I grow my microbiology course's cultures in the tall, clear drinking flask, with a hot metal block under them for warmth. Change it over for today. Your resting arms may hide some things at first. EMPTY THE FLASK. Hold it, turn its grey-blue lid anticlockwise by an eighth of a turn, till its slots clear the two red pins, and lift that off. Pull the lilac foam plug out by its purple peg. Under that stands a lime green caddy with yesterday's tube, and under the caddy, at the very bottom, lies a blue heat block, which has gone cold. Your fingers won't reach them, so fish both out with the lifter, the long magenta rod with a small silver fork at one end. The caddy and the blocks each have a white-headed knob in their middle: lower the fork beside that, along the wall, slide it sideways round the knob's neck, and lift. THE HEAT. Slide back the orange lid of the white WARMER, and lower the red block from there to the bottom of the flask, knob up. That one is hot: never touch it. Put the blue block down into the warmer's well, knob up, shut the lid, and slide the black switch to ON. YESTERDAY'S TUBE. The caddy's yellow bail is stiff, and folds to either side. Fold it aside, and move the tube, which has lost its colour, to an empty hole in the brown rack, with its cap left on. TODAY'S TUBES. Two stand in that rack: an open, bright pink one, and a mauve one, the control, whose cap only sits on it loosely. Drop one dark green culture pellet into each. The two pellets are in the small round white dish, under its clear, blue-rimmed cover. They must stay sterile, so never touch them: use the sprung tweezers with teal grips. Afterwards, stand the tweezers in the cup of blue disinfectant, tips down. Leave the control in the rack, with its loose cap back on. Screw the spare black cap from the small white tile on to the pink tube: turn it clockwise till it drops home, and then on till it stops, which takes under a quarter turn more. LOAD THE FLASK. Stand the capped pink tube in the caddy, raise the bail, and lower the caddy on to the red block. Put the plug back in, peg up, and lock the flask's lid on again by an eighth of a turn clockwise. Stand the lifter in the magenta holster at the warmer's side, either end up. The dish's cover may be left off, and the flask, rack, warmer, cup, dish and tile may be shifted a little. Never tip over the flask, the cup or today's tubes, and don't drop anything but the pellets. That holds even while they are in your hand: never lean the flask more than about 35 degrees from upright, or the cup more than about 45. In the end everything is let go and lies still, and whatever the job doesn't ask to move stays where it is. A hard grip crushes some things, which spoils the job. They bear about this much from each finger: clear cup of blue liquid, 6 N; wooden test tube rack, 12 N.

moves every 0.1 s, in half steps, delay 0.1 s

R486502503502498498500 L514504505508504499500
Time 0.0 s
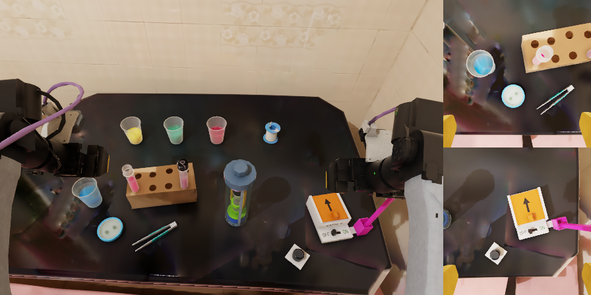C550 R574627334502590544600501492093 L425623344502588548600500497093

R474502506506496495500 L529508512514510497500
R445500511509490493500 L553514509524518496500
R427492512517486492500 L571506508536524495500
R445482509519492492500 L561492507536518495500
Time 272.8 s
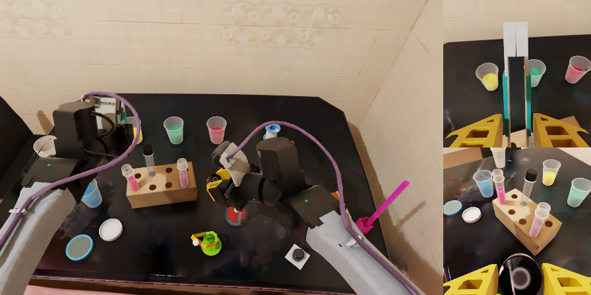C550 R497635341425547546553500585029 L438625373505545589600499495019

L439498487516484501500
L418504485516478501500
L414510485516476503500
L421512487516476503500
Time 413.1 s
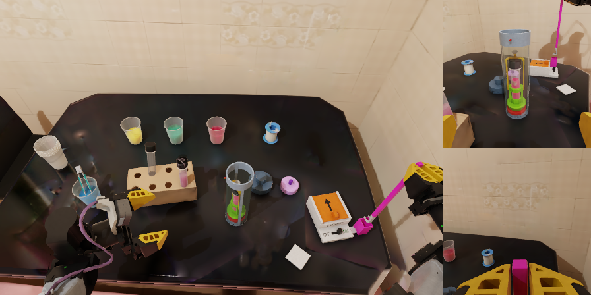C550 R603618341481491598598501519010 L467649328591502541541500409093

hold
hold
hold
hold
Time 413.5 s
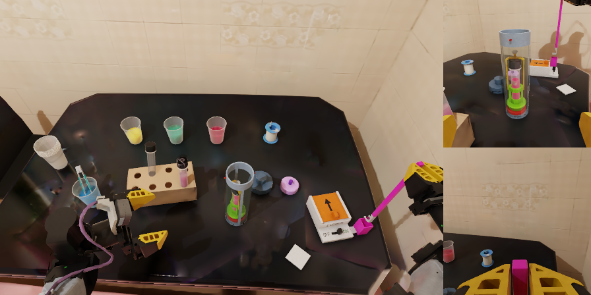C550 R603618341482491598598501519010 L467649328591502541541500409093

hold
R504506498
R506512495500502500492
R506510495
R503508494
R503506494
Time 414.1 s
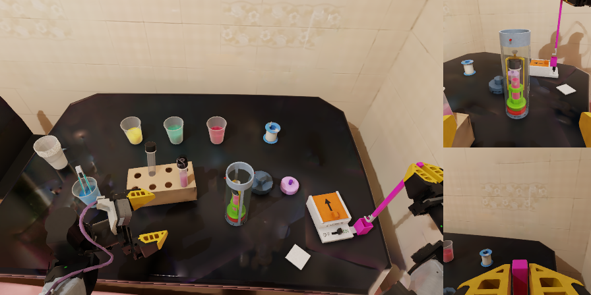C550 R604619341482491598598500519010 L467649328591502541541500409093

R504506496
R502506496
R504506496
R502512496
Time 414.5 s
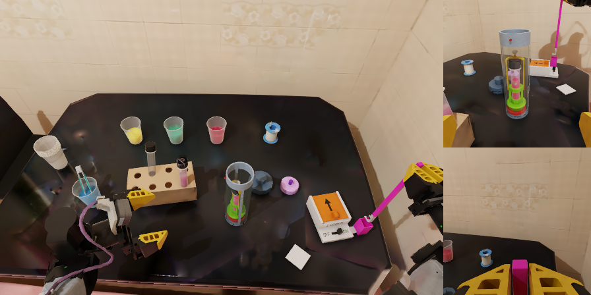C550 R603619341482491598598500519010 L467649328591502541541500409093

R502516496
R502522496
R504524498502500498491
R504528498
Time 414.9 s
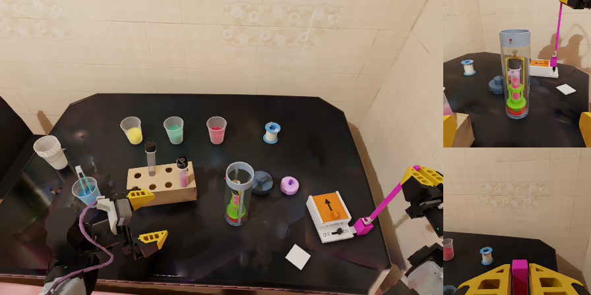C550 R603623341482491598598501518010 L467649328591502541541500409093

R502532496
R500520496
R500516496
R502514496
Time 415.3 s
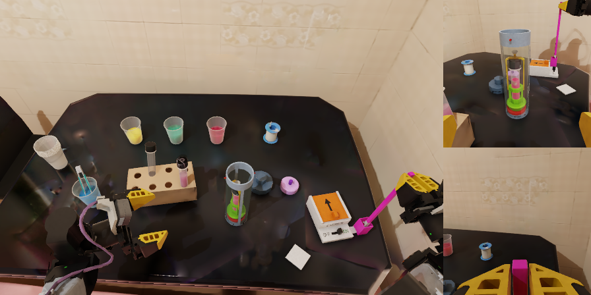C550 R603628341482491598598500519010 L467649328591502541541500409093

R502520496
R502518496
R502514496
R502512496500500500492
